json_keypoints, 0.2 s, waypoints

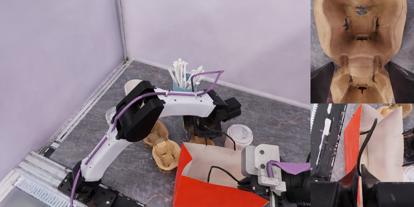R 95 -104 315, -1 77 -64, 95 21 24, 6. L 356 19 45, 36 22 -91, 50 -87 -2, 85. Camera -119 -2 733, 61 27 -74, 41 -91 0
{"right": {"points": [96.1, -197.0, 391.1, 82.5, -107.2, 311.6, 106.7, -101.7, 317.8]}, "left": {"points": [313.7, -7.7, 154.3, 382.7, -26.6, 44.5, 329.9, 64.5, 46.1]}}

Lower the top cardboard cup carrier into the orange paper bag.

{"right": {"points": [95.6, -196.5, 390.5, 83.8, -105.7, 312.3, 102.7, -101.3, 317.1]}, "left": {"points": [314.2, -6.3, 154.3, 383.6, -25.8, 44.7, 330.9, 65.7, 46.0]}}
